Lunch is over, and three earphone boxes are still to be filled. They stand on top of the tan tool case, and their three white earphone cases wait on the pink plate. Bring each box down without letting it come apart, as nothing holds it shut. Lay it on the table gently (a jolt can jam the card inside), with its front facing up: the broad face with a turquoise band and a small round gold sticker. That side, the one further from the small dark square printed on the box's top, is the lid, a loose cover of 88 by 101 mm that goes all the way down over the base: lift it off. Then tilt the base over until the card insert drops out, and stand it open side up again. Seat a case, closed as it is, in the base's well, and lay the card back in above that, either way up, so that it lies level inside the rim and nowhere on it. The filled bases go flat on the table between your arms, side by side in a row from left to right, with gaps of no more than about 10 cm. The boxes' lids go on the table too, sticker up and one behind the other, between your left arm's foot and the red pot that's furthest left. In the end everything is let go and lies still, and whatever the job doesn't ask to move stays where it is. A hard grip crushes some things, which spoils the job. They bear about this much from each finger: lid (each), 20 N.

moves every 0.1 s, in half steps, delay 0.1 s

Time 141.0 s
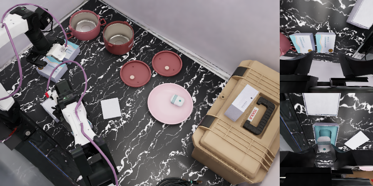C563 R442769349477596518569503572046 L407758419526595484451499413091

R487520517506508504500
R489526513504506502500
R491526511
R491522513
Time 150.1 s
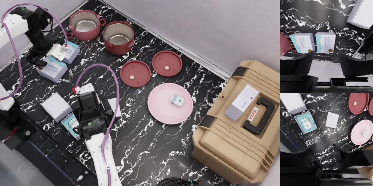C563 R469742342491582556591484538066 L408758418526595484450499413091

R589454478528534500500 L575508445500526500500
R587454479530534500500 L573508445500524500500
R587456479530534502500 L571508447500522498500
R587460475530534502500 L573510447500522498500
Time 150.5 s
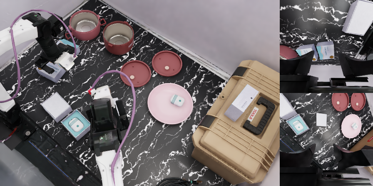C563 R482734338501574567595479522066 L419758410523595480437499423091

R586460473528532502500 L573512447498522498500
R584462473530532500500 L575514447498522500500
R582464471530530500500 L577512449496520500500
R580470469530530500500 L581508451498520498500
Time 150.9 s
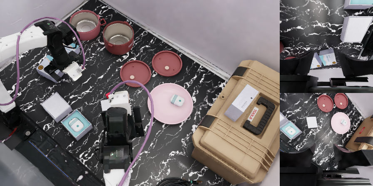C563 R495727333512564575598478503066 L429760402519595476426498433091

R580470467530528500500 L583500455500522494500
R578470467530526500500 L585498455500522494500
R574472465530524500500 L585500453500522494500
R572474465530522500500 L585502451500522494500
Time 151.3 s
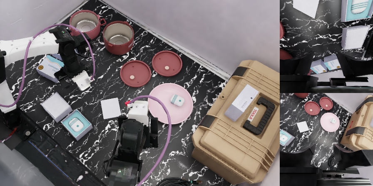C563 R509722327528554579596479481066 L440762394515595474418497443091

R570476466530520500500 L583502447498524494500
R570476466530518498500 L581504449498522494500
R570476468530516498500 L581504451498522494500
R568474468530516496500 L579512447496524494500
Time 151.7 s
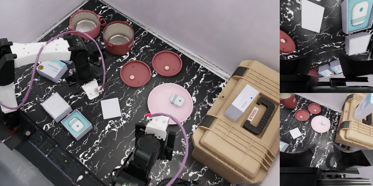C563 R522719319541544580591483462066 L452763387512595472411498455091

R566472470532514496500 L579516445496526496500
R564472472532514494500 L579524443496528496500
R564472472532514494500 L579528443496528496500
R565470480532512494500 L575532443496530494500
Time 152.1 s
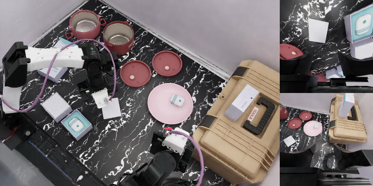C563 R534716311554535577584488447066 L463767380508595470406497466091

R565470486532510496500 L573532445496530494500
R564472498530508496500 L554520461498522494500
R565474506528508496500 L536508474498514494500
R567484520522506497500 L517496487498508494500
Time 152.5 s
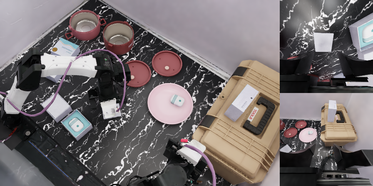C563 R545711307562524575578494437066 L472772373504595468403497478091

R568484524520506497500 L513492491498504494500
R568484534518506495500 L513492491498504494500
R569480540516506493500 L513492491498504494500
R569476550513506491500 L511494491498504494500
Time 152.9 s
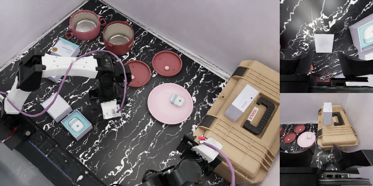C563 R556714311564523574576500435066 L472772373504595468402497479091

R568462558513504487500 L507496492
R564450562513504485500 L504498494
R558448555513504485500 L504500496
R549450545513504485500
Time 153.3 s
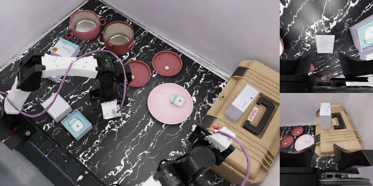C563 R566716320564524573575501434066 L473772372505594467402499480091

R532454528511504485500
R527458522511504487500
R521460521511502487500
R523460523511502489500
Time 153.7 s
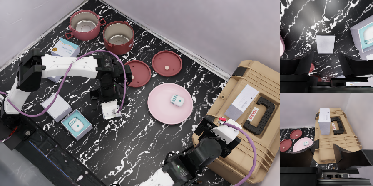C563 R571715325565522573575501433066 L474772372506594467402499481091

R521464521509502489500
R517464519509502491500
R515464517509502491500
R515464517509500491500
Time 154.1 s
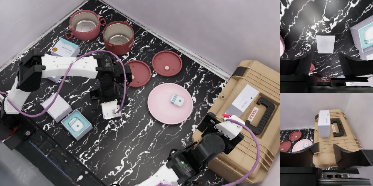C563 R573715327565522573574500433066 L474772372506594467402499481091

R517466517509500491500
R513466513509500491500
R509466509509500491500
R502466506509500491500
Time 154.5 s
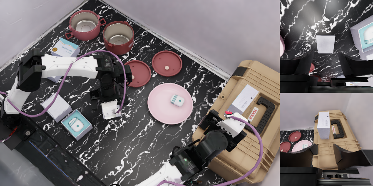C563 R575715329565522573574500433066 L474772372506594467402499481091

R502464506509500489500
R502466506509500491500
R502466506509500491500
R502470504507502492500
R500476502506502494500
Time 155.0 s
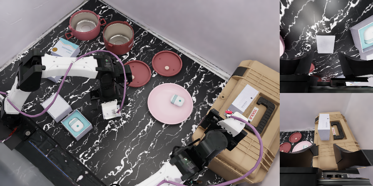C563 R576713330566519573574500433066 L474772372506594467402499481091

R500484500
R500490498
R498494496
R498496496
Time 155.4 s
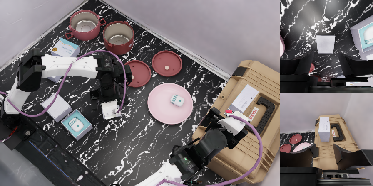C563 R576711330566516573574500433066 L474772372506594467402499481091

R498498496
hold
hold
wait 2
R500506498
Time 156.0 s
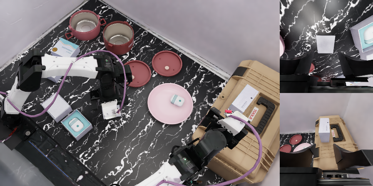C563 R576710330567515573574500433066 L474772372506594467402499481091

R500506500
R500506500
R500506500
R500506500
R500506500
R500506500
R500506500
R500506500
R513520513509498491500 L500510500
R526532526519498483500 L500520498
R532542536523498481500 L502530498
R537546542523498483500 L504536498
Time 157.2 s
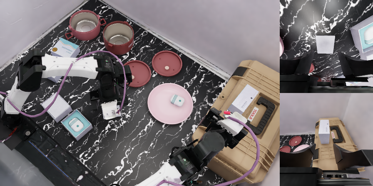C563 R577711331567510574574499433066 L473773372505594467402499481091

R528522538517498485500 L508538498
R522500533515498485500 L508544498
R524496533511500489500 L506536498
R533508540508500494500 L506528500
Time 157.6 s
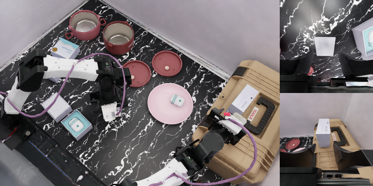C563 R582716336567502574574500433066 L473777371506594467402500481091

R537514544 L506524500
R537506542 L504526500
R524492529506500496500 L502532498
R513484517506500494500 L500536498
